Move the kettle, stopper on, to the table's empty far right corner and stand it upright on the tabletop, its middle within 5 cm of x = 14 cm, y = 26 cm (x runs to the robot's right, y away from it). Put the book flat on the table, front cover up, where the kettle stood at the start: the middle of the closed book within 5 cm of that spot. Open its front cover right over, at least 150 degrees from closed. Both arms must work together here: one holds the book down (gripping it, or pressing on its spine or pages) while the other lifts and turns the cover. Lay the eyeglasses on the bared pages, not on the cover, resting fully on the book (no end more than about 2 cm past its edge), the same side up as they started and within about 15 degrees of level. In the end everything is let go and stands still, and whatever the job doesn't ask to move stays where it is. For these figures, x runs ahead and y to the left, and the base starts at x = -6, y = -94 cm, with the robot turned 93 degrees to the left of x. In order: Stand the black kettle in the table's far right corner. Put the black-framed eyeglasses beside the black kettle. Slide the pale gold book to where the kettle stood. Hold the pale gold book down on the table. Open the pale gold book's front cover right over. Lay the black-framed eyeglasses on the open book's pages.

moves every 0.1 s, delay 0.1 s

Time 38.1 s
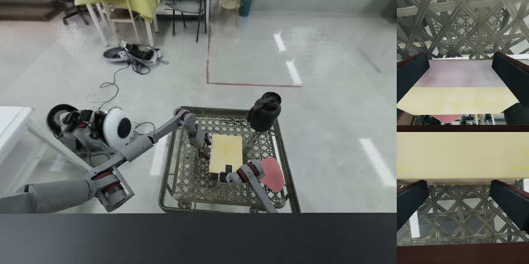C555 R537705325504593536599501487077e588655233 L520705359542591494514500599080e429630297 E500555

R513499519 L510498520
R510499514 L508498515
R504497501 L504498508e498486513
R500494492 L500498503e491492511
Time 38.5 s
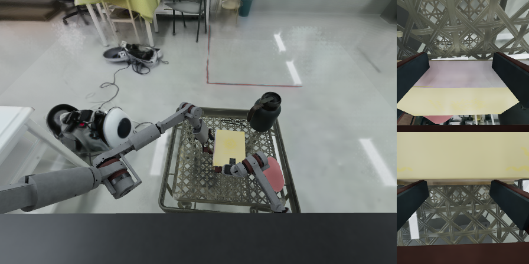C555 R542705332504593536599500487077e590655237 L525705366542591494514500599080e435622304 E500555

R498486491 L496500503
R498480492 L498500502
R500472499 L499500502
R501465504499500501500 L499499502e494494507
